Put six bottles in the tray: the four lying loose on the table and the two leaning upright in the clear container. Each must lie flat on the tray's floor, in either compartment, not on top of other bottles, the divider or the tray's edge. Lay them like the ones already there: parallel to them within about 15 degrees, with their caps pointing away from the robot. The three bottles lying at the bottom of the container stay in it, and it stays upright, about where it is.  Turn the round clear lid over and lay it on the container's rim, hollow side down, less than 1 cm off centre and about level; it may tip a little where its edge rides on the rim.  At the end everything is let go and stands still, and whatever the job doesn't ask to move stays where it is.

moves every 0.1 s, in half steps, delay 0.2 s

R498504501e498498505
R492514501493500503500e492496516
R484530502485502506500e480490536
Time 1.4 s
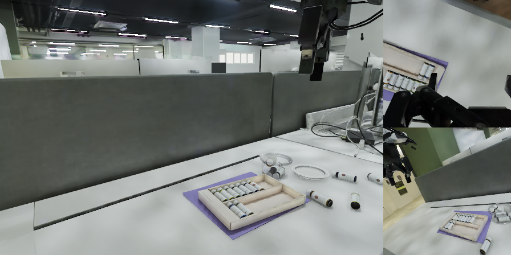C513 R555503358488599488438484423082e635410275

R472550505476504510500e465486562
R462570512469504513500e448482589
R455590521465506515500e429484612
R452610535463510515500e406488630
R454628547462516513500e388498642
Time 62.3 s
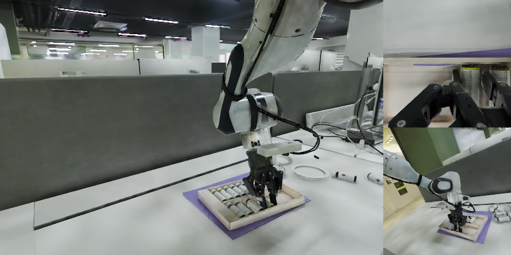C513 R554595398514593467409499459029e554458326

R474486506
R474486504
R473472513
R473460524
R495438545505500496500
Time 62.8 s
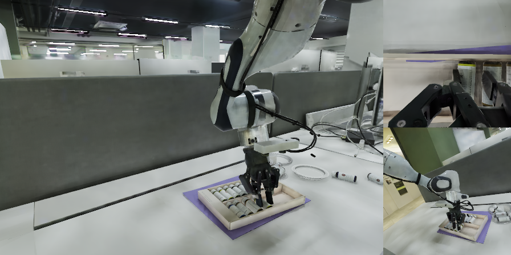C513 R551593397513593466409497459029e555457326

R522422563507496497500
R575438577511492500500
R617460584513486505500
R650484585514482507500
R667500589516480508500
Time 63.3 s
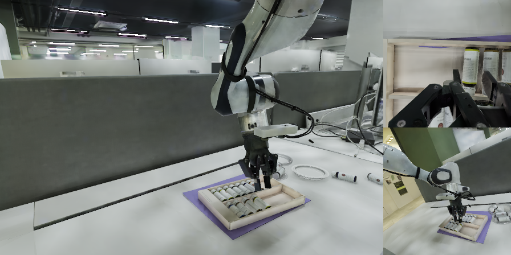C513 R553583405512595470410497456029e557453326

R666504592519478509500
R657504591520478511500
R650502591521478513500
R647500595521478513500
R648500597522478511500
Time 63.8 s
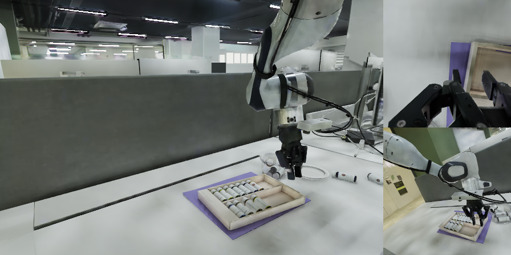C513 R585582419509597478416495445029e565451336

R649500599522478511500
R647502599522478511500
R645506605524476510500
R633508603523478508500
R624510600520480507500
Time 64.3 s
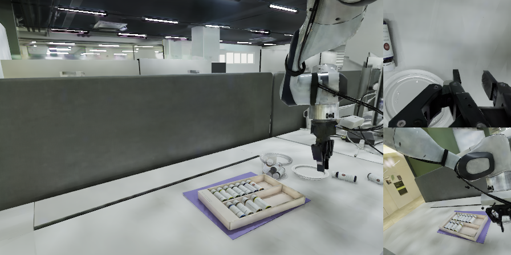C513 R615581432503599488425495434029e577451347

R599514587517484504500
R578518578515486500500
R545520562512490497500
R522520547509492496500
R507520538507494495500
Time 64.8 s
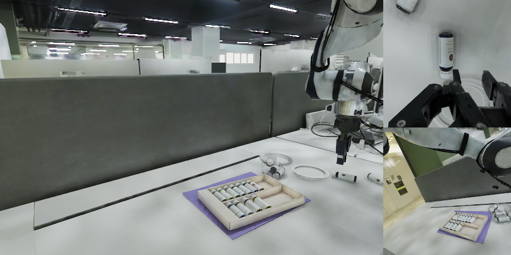C513 R636580443498600497431496427029e590452356

R503518533507496495500
R505518533507498495500
R509516531507498495500
R511514526505498496500
R509512518
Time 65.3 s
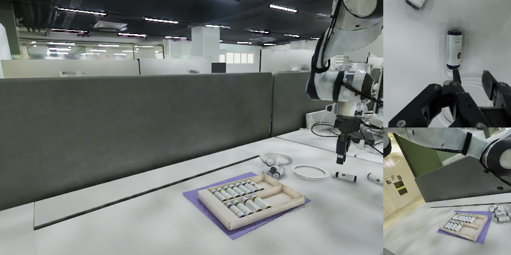C513 R637581446498600498433497426029e591454357

R506506510
R502502506
hold
R497496499
R497496497
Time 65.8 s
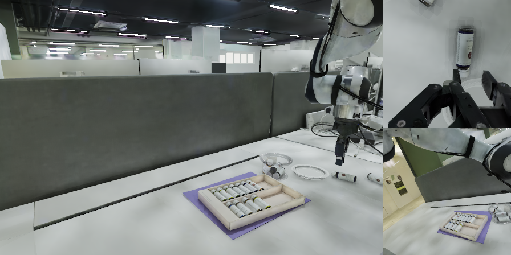C513 R638583449500600500434500425029e591456359

R497496497
R497496497
R497496497
R497496497
R497496497
R497496497
R498496496
R496496495
R498496494
R498498494
R498498494
R500500494
R500500494
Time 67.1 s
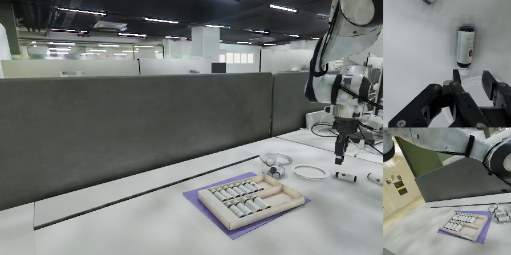C513 R638582449499600500434500425029e591456359

R500500496
hold
hold
hold
hold
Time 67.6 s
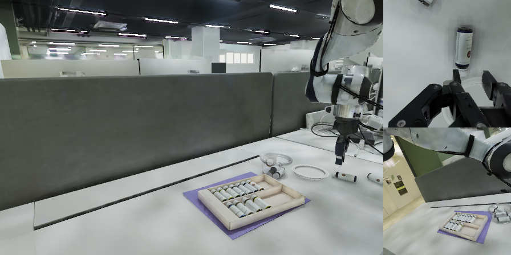C513 R638582448499600500433499425029e592456359

R508518494499500498523
R516536487499502498523
R524558484499502498520
R530574488501504497512
R531578496
R529574501
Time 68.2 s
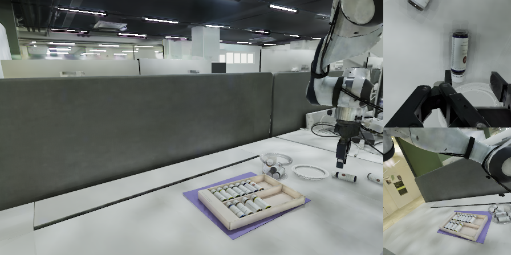C513 R638586446498600499433498426050e592457359

R525554507
R519536516
R515520522
R514514524
R514514522
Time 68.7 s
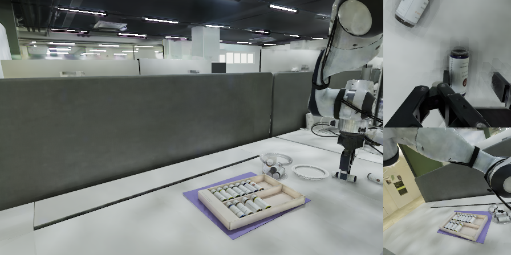C513 R640595442499600498432498427052e592461361

R515514520
R513516516
R509514511
R505510507
R500504504
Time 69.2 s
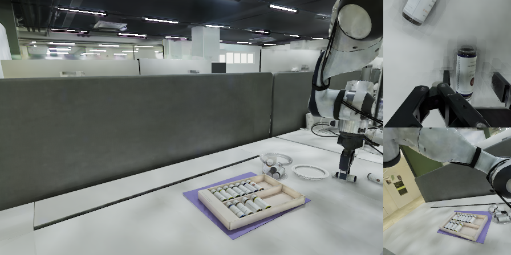C513 R642595445499600500432499427052e593462362

hold
R497496499
R499494498
R498496496
R498496496
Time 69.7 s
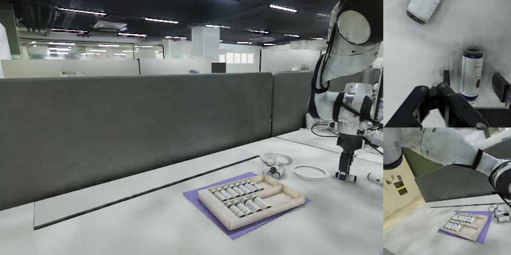C513 R642597446500600500432500426052e593464363

R498496496
R498496496
R498496496
R498496496
R498496496
R498496496
R498496496
R498496496
R498496496
R498496496
R498498496
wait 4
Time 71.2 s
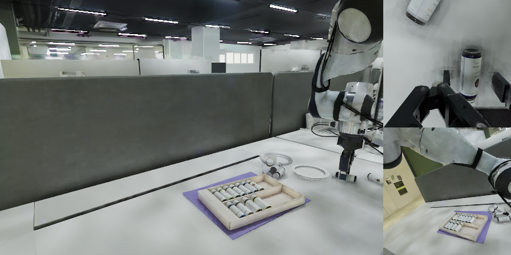C513 R642596445500600500432500427052e593463362

hold
hold
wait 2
R503500501500500500460
R503500501500500500460
R503498501500500500460
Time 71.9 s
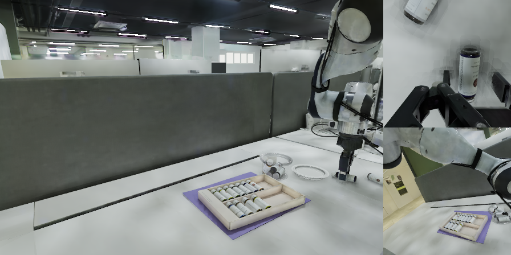C513 R642596445500600500432500427051e593463362

R503498501500500500460
R503498501500500500468
R503498501500500500476
R500476500500500500477
R497454499500500500477
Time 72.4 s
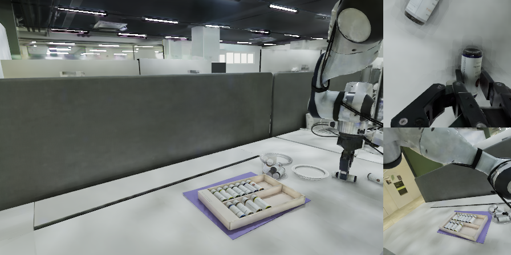C513 R642596445500600500432500427023e593463362

R469418483497504499490
R437390463494508500490
R393392436488514498490
R361404415488518498490
R342438396486520497490
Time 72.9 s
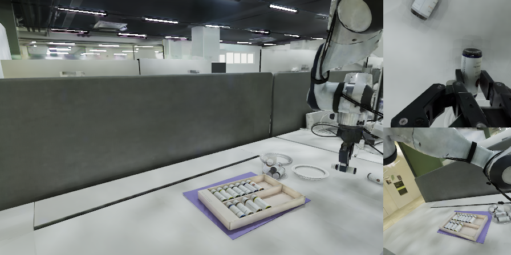C513 R639586445501600501431501428023e589458358

R339466387485522495490
R344486385484524492490
R353492390484524492490
R358492397485526491490
R357488401485526491490
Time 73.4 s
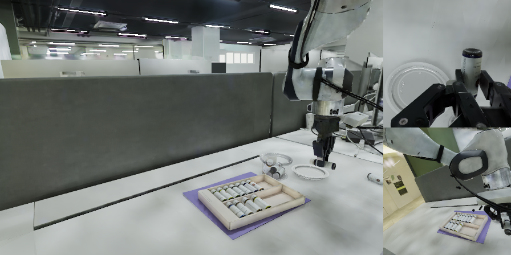C513 R608577430502600495422498437023e574446341

R358486403485526491490
R357486405487526490490
R361500410487524490490
R365512415488524488490
R398532436489520489490
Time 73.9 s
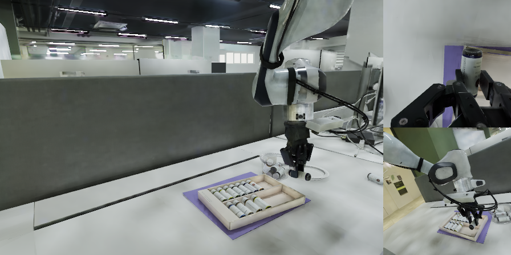C513 R578578411505599487414498449023e562444325

R428552456492516490490
R465564489494510492490
R485570515497506493490
R494554526498506494490
R497538529
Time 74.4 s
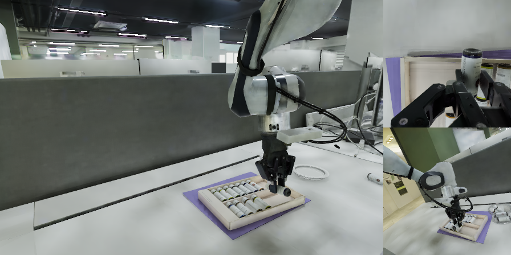C513 R560584399507598482410499457023e557446317

R495524526
R491516521
R489512515
R488512514
R491510510
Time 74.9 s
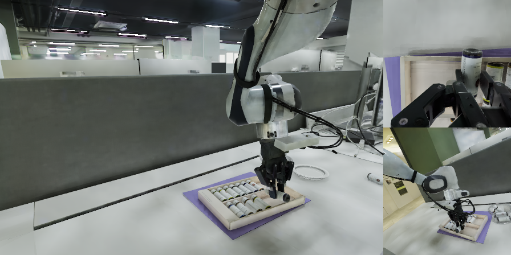C513 R561588401509598482409500458023e555451319

R496508506
R499506503
hold
hold
hold
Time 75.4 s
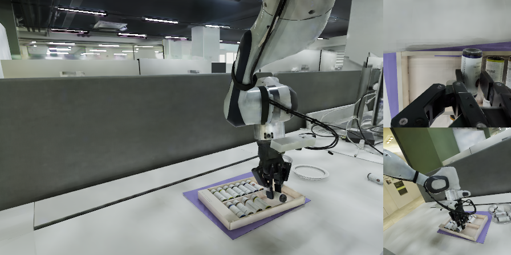C513 R560590403509598481409500459023e554452321

R499496498
R499496498
R501496497
R501496497
R501496497
R501496497
R501496497
R501496497
R501496497
R501496497
R501496497
R501496497
R501496497
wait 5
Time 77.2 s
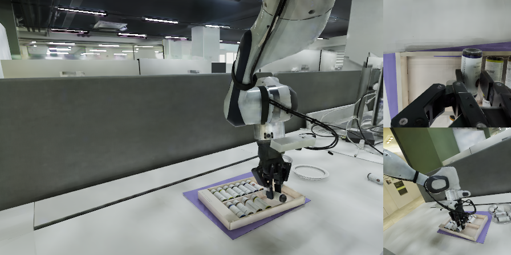C513 R560589402508598481409500460023e554452321

hold
R498500510
R494500518
R492502523503498501490
R489504526505498502490
R492508523510498502490
R494512522515500505490
R495514519518498508490
R498518512521498509490
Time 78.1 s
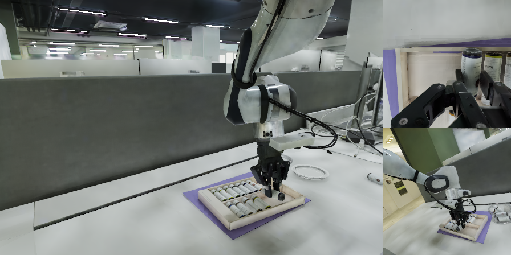C513 R559589404507598482408500460023e555452321

R499522503521496509490
R498522501523496508490
R496522502520496507490
R496520502516496507490
R498520501510496504490
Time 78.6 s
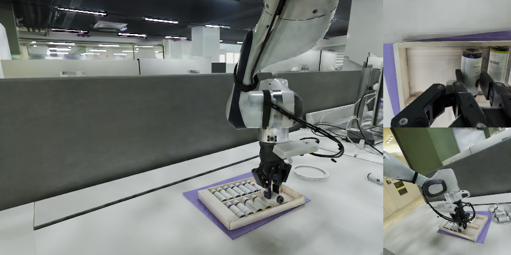C513 R559592405503600493408500461023e554452319

R500520500508496503490
R500516500508496503490
R500514500505498502490
R503510501
R503508501
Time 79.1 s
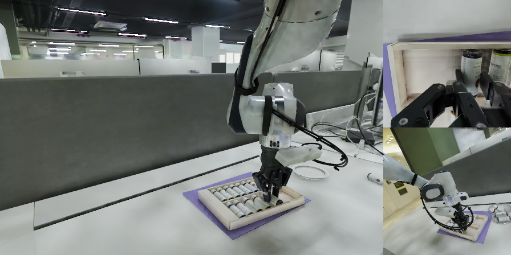C513 R558594405501600498408500460023e554452318

R501508502
R501508502
R501508502
R501506502
R501504502
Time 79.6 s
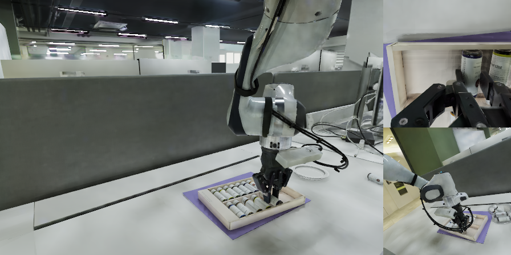C513 R558594405501600499408500460023e554452318

hold
hold
hold
hold
hold
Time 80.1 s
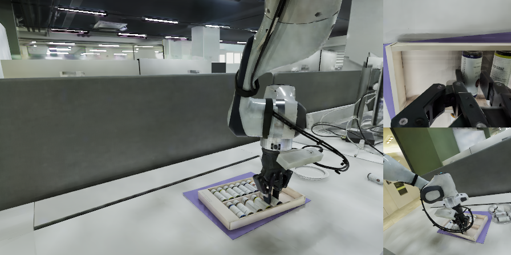C513 R559595405500600499409500460023e554452319

hold
R501498502500500500514
R501498502500500500507
R501498502500500500507
hold
R494496496
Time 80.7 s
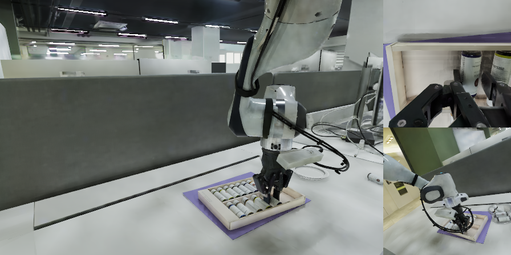C513 R559595405500600499409500460028e554452319

R488494492
R483490490
R478488488
R479476485
R481466484
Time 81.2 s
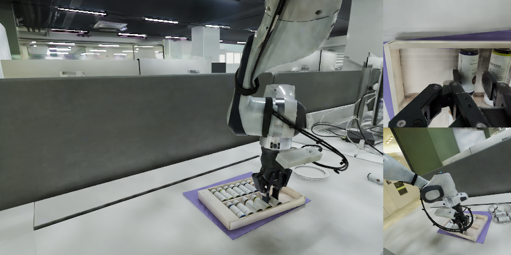C513 R557594405499600500409499459029e554451319

R495434487500506496500
R511404489498514494500
R559420497496550495500
R600444500495584498500
R635476507493608499500
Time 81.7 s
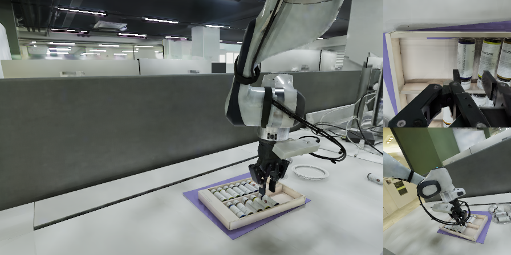C513 R556586406499600502407500462029e556447316

R648494512493620499500
R645502520496624500500
R643504527496626500500
R641506533495628498500
R640508535497628497500
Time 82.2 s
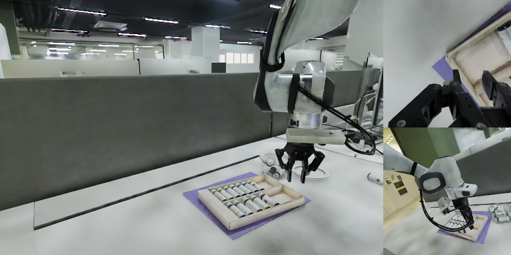C513 R581580409499600501404498528029e559443319

R641508537496628495500
R640508540496626495500
R639508542497626497500
R639508549497626497500
R638508551497626497500
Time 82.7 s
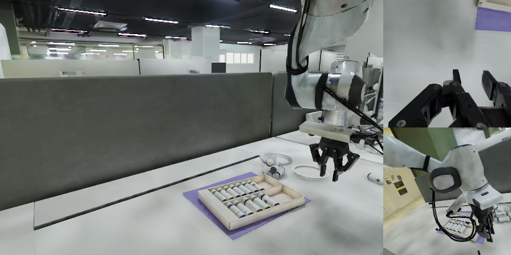C513 R609581414499600501454499589029e562448329

R639508553497626497500
R639508553497626497500
R638508551495626498500
R638508551495626498500
R639508553495626498500
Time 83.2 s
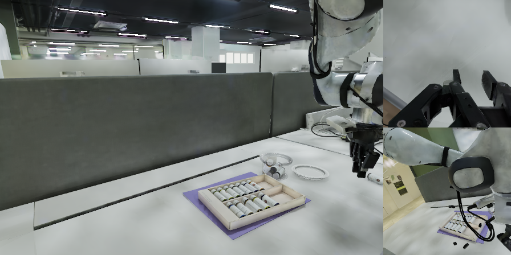C513 R637581420499600501532499595029e569455343

R629508551495618498500
R618508549495608498500
R591510542495588498500
R567508537495570498500
R534508529495544498500
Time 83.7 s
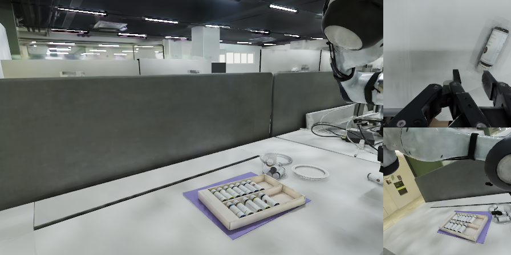C513 R664581426499600502588500548029e580463356

R509506522495524498500
R494506518495512498500
R488504514495508498500
R488502512495506498500
R489502511496504500500
